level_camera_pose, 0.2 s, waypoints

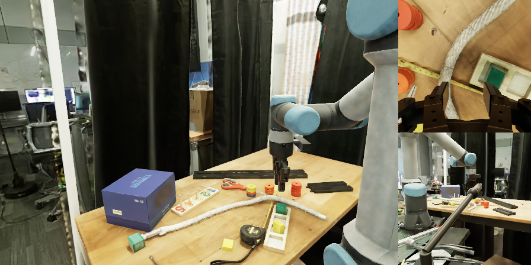R 263 372 717, 0 100 0, -9 0 -100, 39. Camera 466, -1 24 97, 100 5 0
R566593429500600500491500400039

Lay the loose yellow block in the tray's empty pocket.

R544594409500600500482500402039
